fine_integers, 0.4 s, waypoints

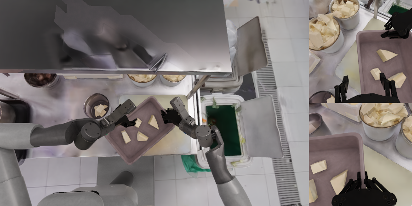R 407 -247 164, 54 56 -63, 64 -76 -13, 4. L 381 -90 236, 43 -48 -76, -78 -62 -5, 71. Camera 225 -158 1054, 24 -5 -97, -1 -100 5
40651,-24738,16416,-23919,-7972,-10608,400,38073,-8992,23623,24505,-12042,9290,7091

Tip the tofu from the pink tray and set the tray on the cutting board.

40651,-24739,16415,-23922,-7974,-10592,0,38281,-8421,23632,24629,-12051,9378,7224
